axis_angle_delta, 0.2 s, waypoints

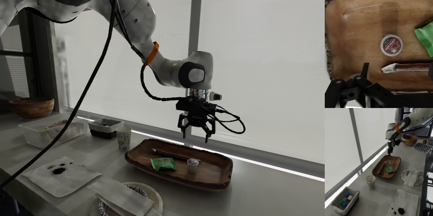R 633 -257 160, 2 0 -100, -11 99 0, 88. Camera 0 -457 445, 84 48 -23, 50 -86 4

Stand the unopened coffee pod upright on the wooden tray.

position: -0.4 0.0 0.3; rotation: -0.13 0.99 0.06 1.4
